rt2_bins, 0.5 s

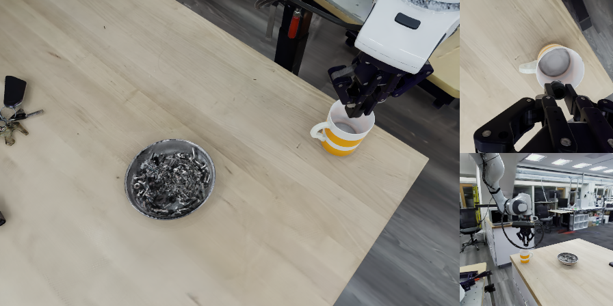R 424 245 131, 0 -1 -100, -85 53 -1, 21. Camera 759 337 548, -30 -35 -89, -75 66 -1

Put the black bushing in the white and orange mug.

0 128 128 128 128 128 128 255
